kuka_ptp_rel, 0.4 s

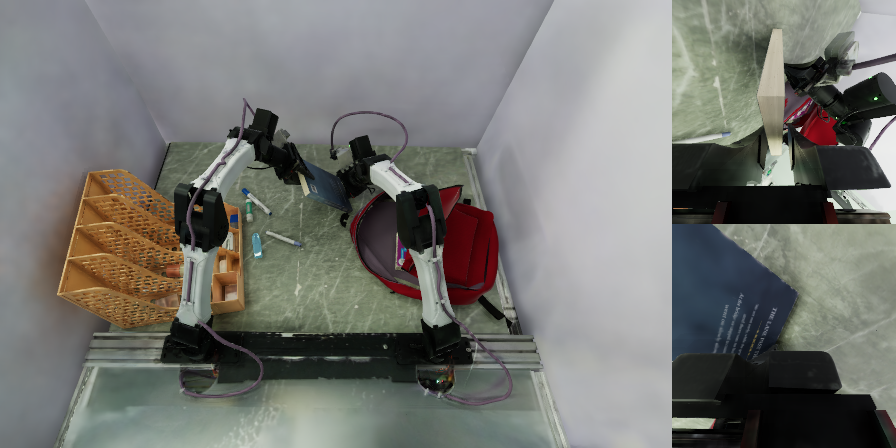R joints 20 139 112 -34 -13 -19, 510 -89 18, 37 37 -85, 69 -73 -2, 0. L joints -18 133 123 -52 35 -45, 466 46 150, 20 -67 -72, 25 -67 70, 28. Camera -185 -18 960, 52 -2 -85, 0 -100 3

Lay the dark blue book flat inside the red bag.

R: PTP_REL {A1 0.04, A2 -0.48, A3 -1.01, A4 0.97, A5 0.12, A6 -0.05}
L: PTP_REL {A1 -0.02, A2 -0.13, A3 -0.14, A4 0.14, A5 0.00, A6 -0.04}
L: GRIP(28.3)
